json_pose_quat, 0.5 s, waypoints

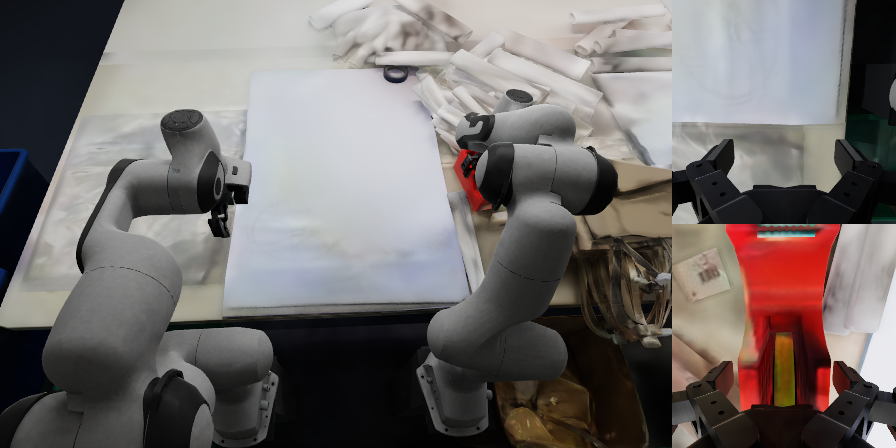R 608 -478 72, 0 0 -100, -17 99 0, 85. L 334 278 301, 0 2 -100, -100 2 0, 85. Camera -148 31 1096, 49 -2 -87, -5 -100 -1
{"right": {"position": [0.608, -0.478, 0.072], "rotation": [0.002, 0.085, -0.996, -0.002], "gripper": 0.085}, "left": {"position": [0.334, 0.278, 0.301], "rotation": [0.005, -0.700, 0.714, 0.007], "gripper": 0.085}}

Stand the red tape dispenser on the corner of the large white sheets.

{"right": {"position": [0.608, -0.478, 0.073], "rotation": [0.004, 0.093, -0.996, 0.002], "gripper": 0.041}}
